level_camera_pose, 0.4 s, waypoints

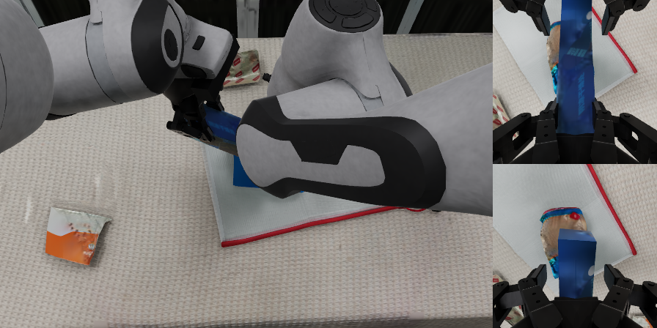R 47 679 340, -14 99 4, -35 -1 -94, 70. L -55 668 378, 29 95 -10, -35 1 -94, 35. Camera 824, 0 91 41, 100 0 0
R512670335486599504465499406070 L486667344529595490465501406035

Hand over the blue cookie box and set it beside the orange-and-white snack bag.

R512670335487599505465500406070 L486666344529595490466501406000
